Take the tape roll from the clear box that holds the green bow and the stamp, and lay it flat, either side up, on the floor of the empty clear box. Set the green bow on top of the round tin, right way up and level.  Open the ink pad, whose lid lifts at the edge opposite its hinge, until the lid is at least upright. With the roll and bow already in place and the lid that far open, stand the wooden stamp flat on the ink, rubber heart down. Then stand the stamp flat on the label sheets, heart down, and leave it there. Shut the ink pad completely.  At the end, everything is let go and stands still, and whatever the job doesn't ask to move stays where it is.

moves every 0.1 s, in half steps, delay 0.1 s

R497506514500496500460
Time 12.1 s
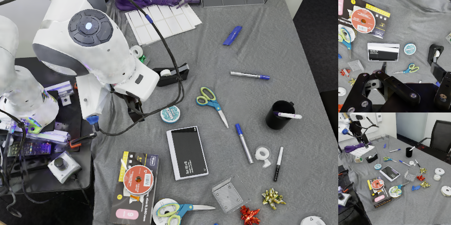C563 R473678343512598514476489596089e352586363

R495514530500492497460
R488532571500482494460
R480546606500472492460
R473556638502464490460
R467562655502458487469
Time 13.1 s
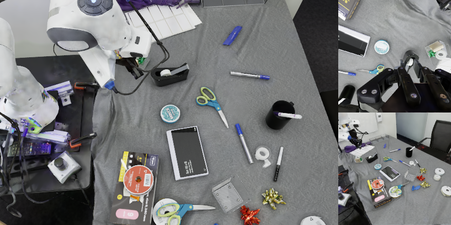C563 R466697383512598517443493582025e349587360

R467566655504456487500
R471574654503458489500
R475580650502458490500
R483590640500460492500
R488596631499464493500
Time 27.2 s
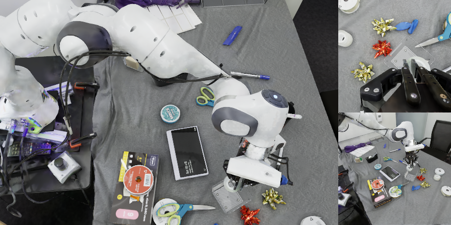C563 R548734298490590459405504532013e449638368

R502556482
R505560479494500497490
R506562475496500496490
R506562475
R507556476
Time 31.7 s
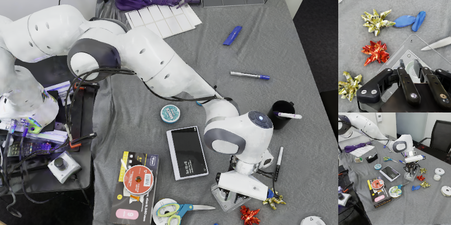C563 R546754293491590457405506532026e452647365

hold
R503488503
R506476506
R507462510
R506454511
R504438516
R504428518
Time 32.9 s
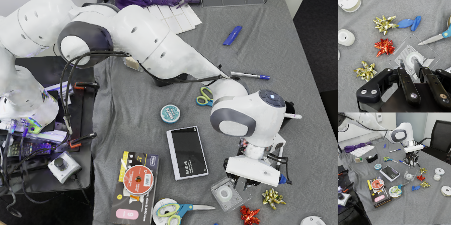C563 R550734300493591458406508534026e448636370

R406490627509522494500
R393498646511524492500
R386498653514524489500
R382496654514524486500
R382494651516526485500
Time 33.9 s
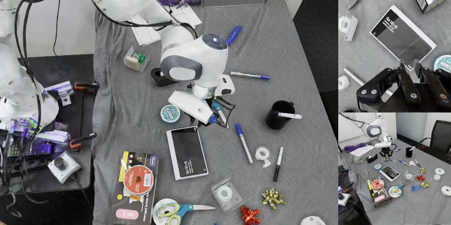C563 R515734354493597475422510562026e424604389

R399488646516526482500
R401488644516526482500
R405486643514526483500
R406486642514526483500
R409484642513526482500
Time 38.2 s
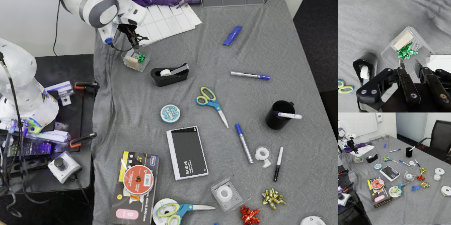C563 R460737440515599502466503594026e392588392

R510566504
R513576504497500497500
R517578503
R520570503
R523564503496498499500
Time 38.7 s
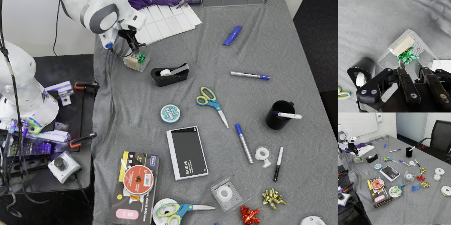C563 R459745440515599501467504594026e396591399

R525554503
R525550503
R523546503497496497500
R520546500
R517540500
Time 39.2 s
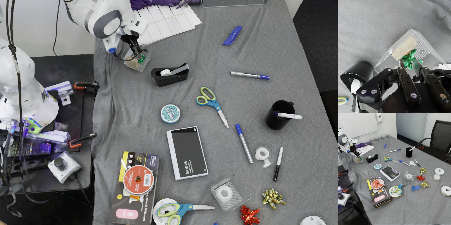C563 R461752440515599500467506594026e400595406

R516534502
R516526502
R516520502
R513516502500496497473
R513514502500496497473
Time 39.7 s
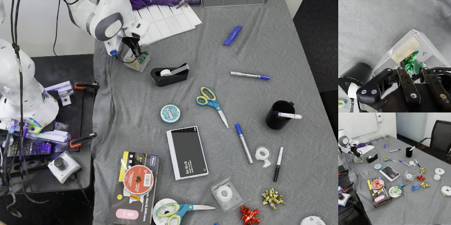C563 R462755440516599499467506594024e402598409

R511514500499496499477
R508514500499498499487
R507512502
R504508501
R501504501
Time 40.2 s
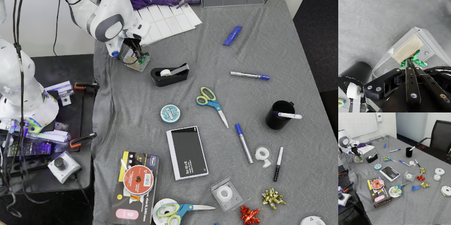C563 R463756440516599499466506594000e403599410

hold
hold
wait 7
R501500499499500499526
R501496499499500499526
R501496499500500500522
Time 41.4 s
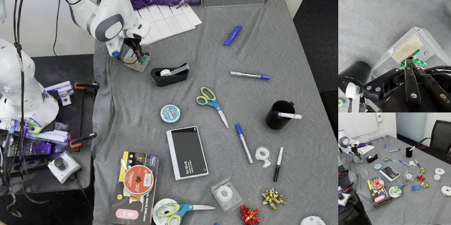C563 R463756440517599499466507594008e403599411

R499498499500500500514
R499498499500500500505
R500498500
R500500500
R499502501
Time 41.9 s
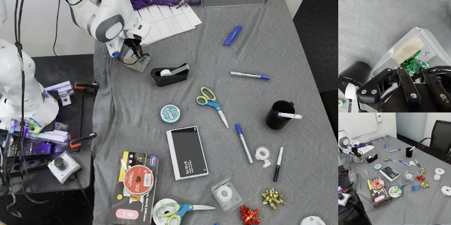C563 R463758440517599498466507594026e403600412

R499502501
R499502501
hold
R499496501
R499494501501502501474
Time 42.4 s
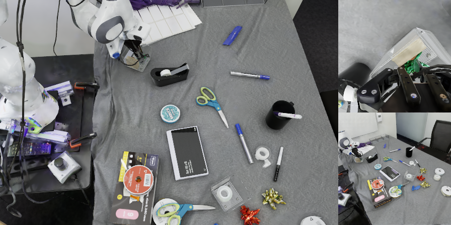C563 R463759440517598498465508594026e404601413

R499494501501502501474
R499494501501500501477
R497494500501500501486
R497494500501500501486
R497494500501500501486
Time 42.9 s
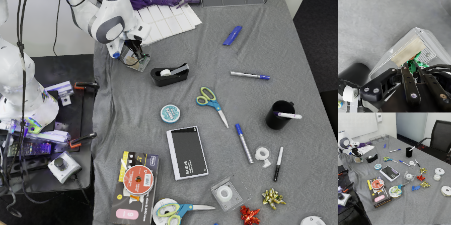C563 R463759440517599499466507594014e404601413

R497492500
R497492500
R496492499
R496494499
R494496497
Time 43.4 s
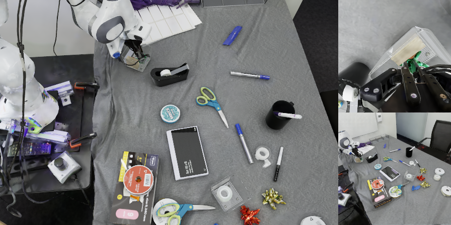C563 R464759441517599499466507594014e405601412

R494498494
R494498494
R496500496
R497500497
hold
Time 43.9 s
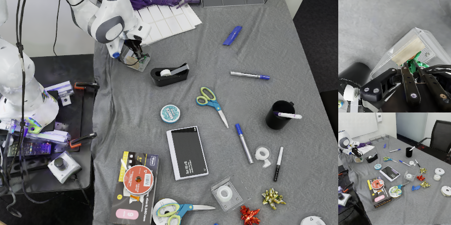C563 R463758440517599499466506594014e404600411

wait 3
R499488501
R496474501
R493458501
R492444500
R486422500501500501490
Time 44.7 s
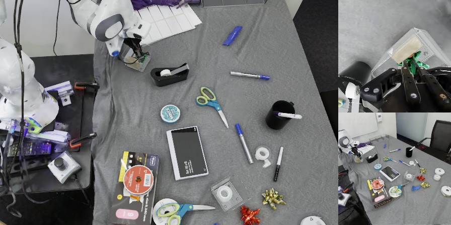C563 R463755441516599499466506594014e402598409

R480406500
R480394494504502501490
R480388488504508501490
R493406465504524501490
R509424444504540501490
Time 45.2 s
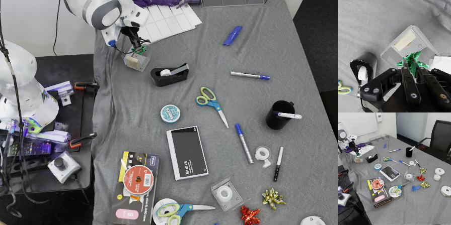C563 R462739439515599500466506594014e394589396

R529452416503558500490
R545472397501568499490
R557488386499576499490
R564496382497580497490
R567500382497582497490
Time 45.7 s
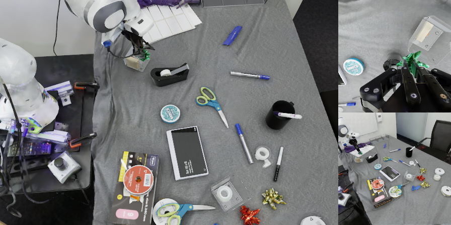C563 R468731422513599496501504600014e391585382

R571500384496582496490
R576498384496582496490
R581500385494582497490
R584506385493582498490
R585512387492582497490
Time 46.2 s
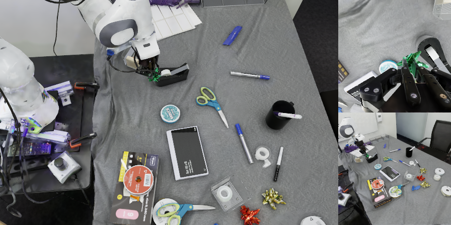C563 R478730398508599490549504587014e393586378

R582524395492576497490
R578534405490568498490
R566552424490554498490
R557566441490544498490
R546564464490532498490
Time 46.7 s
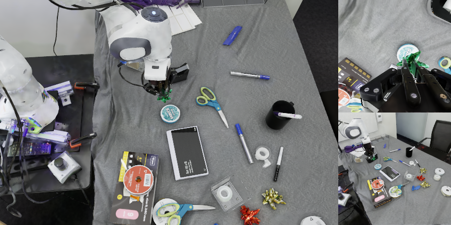C563 R487733380502599488580505560014e400589383

R543558478490522496490
R540542489492514494490
R537528495493508493490
R534516498494508494490
R533510499496506493490
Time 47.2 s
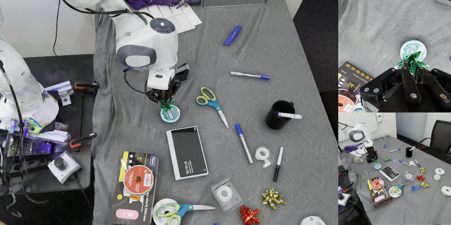C563 R489740376500599485585508553014e407593390

R530508499496506493490
R527510499497506494490
R523510500496506496490
R517510500497504497490
R510506499
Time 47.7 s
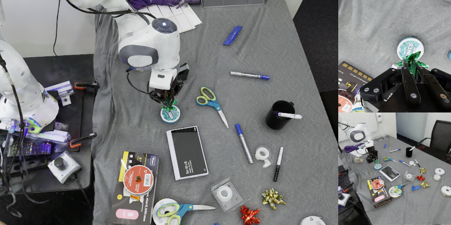C563 R492740376501599484586507551014e409594391

R504502499
hold
R499496501
R499496501
R497496503
R496496501
R496496501
R496496501
R496496501
R496496501
R496496501
R496496501
R496498501
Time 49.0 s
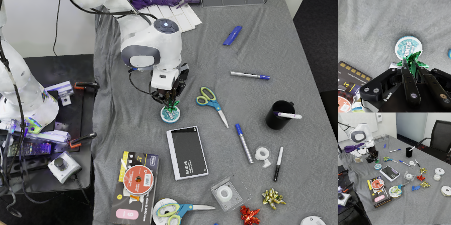C563 R494741376502599483586507550014e410595393

R494498500
R494500500
R496500499
hold
hold
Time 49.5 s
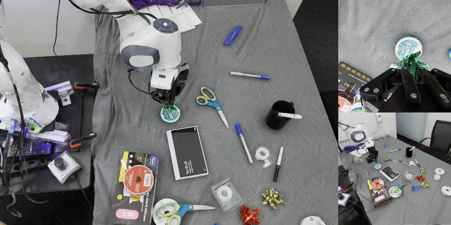C563 R493741376502599484586507550014e410595392

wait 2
R500514497
R499528496
R500544494
R504556493
R506560492
R509558492
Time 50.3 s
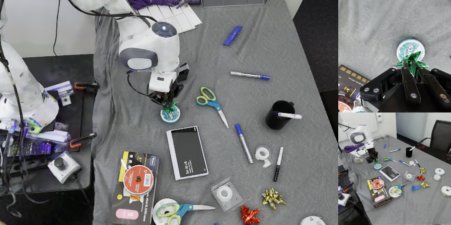C563 R492744376501599485587506549014e411596393

R510554493
R513550496
R514544497
R516538496
R517530497
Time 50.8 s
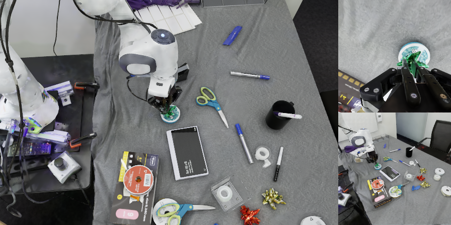C563 R491751376501599484587507549014e416599395

R518524496
R518520499497498500514
R518518499499498499514
R518516499499498499514
R516518499497498500506
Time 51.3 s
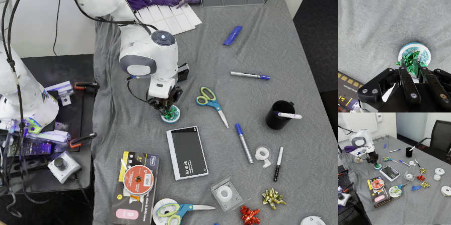C563 R491752375501599484587507549025e417600395

R514516497
R510514499
R507508499
hold
hold
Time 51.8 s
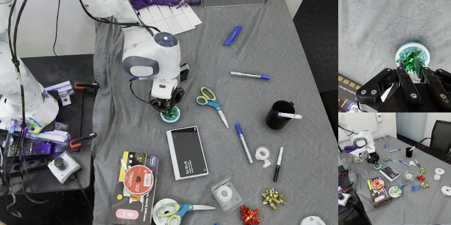C563 R493755375501598483586508550028e419602397

R499496501
R497496500
R497496500
R496496501
R496496501
R496496501
R496496501
R496496501
R496496501
R496496501
R496496501
R496496501
R496496501
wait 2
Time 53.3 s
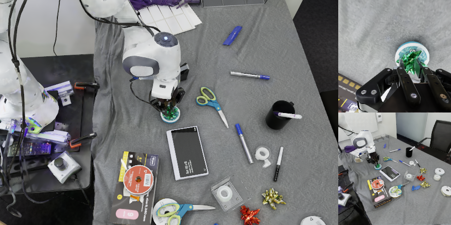C563 R493754375501599483586507550028e419602397

hold
hold
R500486500
R500472503
R498448507
R496430510
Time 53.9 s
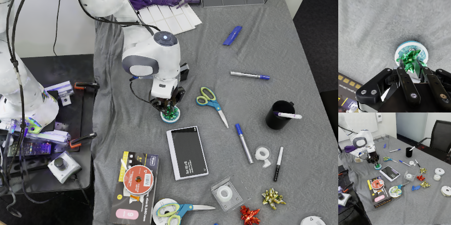C563 R493752375502599483587506550028e418601396

R507432496498504507493
R519442479500512514493
R550466443497522525500
R582484409495528535500
R606500388492532541500
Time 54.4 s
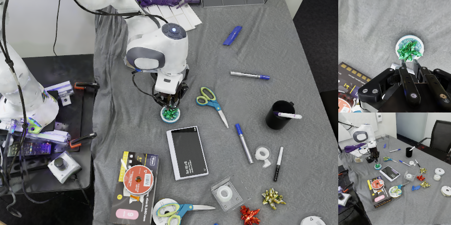C563 R495742373494599486588512546021e415598393

R619518384491532542500
R617536397491530542500
R613548410491526542500
R601556426492522538500
R594558436492518535500
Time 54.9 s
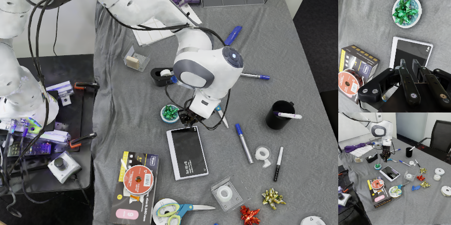C563 R512738352469594489590533527021e433613388

R581560449493516530500
R571562456494514525500
R560570467494514520500
R548578475494512517500
R538576485493512513500
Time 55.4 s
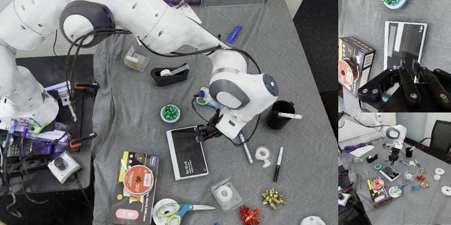C563 R522744342454589492586546521021e448635380

R531570492493510510500
R524552499493508507500
R517536503493506507500
R511524506493506504500
R510520507494506503500
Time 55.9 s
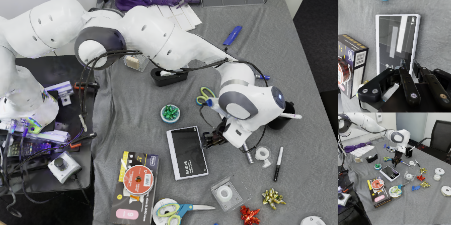C563 R526752339451587492584550519021e452649375

R506518506494508503500
R503520506494508503500
R504518504496506501500
R510512504
R510502504
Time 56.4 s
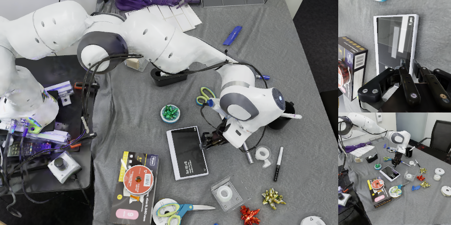C563 R526754340449585492584552516021e453652374

R510494504
R506492503
R501494501
hold
R496498499
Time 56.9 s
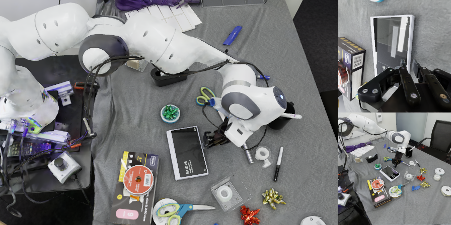C563 R527754340449586491585551515021e453654374

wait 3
R496498501
R496506501
R496514501
R496522501
R497530500
R499532499
R501534496
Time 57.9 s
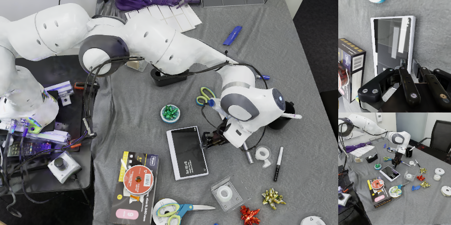C563 R526756341448585492584552515021e453654374

R504530496499496499500
R506526494
R509520494
R513516493
R510514493
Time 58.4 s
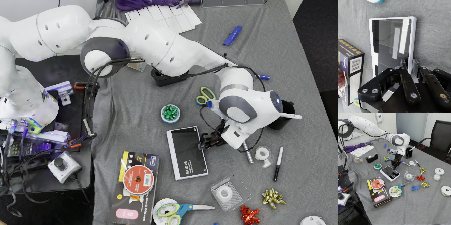C563 R525759341447585492583553515021e453655374

R509512492
R503514492
R496514490
R490512490
R489508491
R489502494
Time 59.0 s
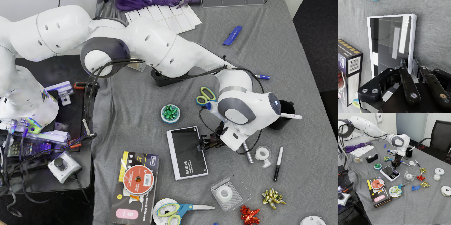C563 R524760340448585492584553515021e453655374

R487502496
R490502496
R492502497
R493502496
R496502496
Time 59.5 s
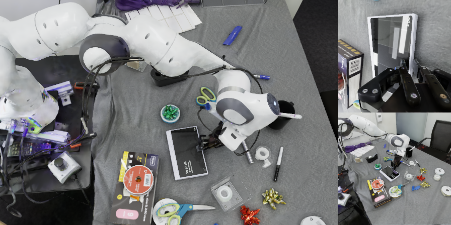C563 R523761340448585492584552514021e453653375

R496502496
R496502496
R496502496
R496502496
R496502496
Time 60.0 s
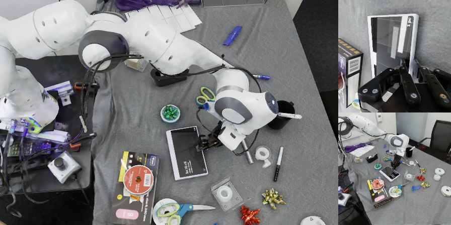C563 R523761340449586491584552516021e453652376

R497502494
R499502496
R499502496
R500502494
R499502496
R497502494
R497502494
R494502494
R496502496
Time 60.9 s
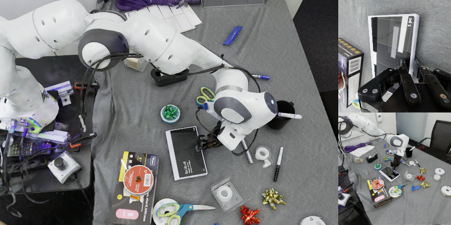C563 R522761340449586491584552516021e453651376

R497502497
R499502496
hold
hold
R500502497499500499485
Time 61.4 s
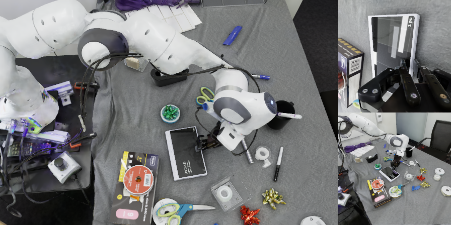C563 R522761340449585491584552516021e452651376

R500502497499500499485
R503502497499500499489
R504504499499500499489
R504504499499500499489
R504504499
R504504499
R504504499
R504504499
R504504499
R504504499
R504504499
R504504499
R504504499
R504504499
R504504499
R504504499
R504500499
R504498499
R504494499
R506488500
R507480499
R507472499
R506466500500500500490
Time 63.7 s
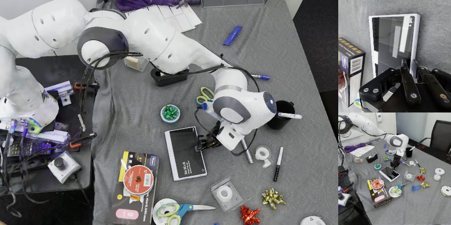C563 R521760339449585490584552516016e452650377

R506460500
R503458500500500503486
R500456503500500503487
R497454503500500503488
R496454504500500503489
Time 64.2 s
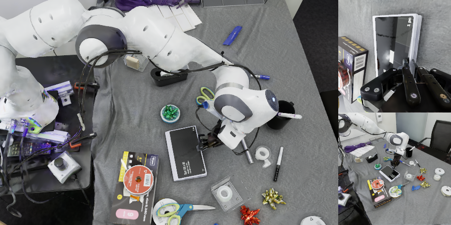C563 R522756339449585490584552516011e452648377

R493452504501502504490
R490452504501502504491
R487450504
R484450504
R480448505500500500492
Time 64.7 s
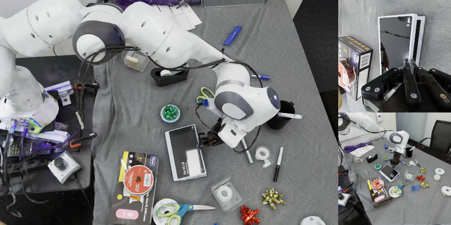C563 R521752338448585490584552515008e451645377

R479448507501500499493
R477450505503500492493
R479450504504500487494
R477452503504500482494
R476450504505500479494
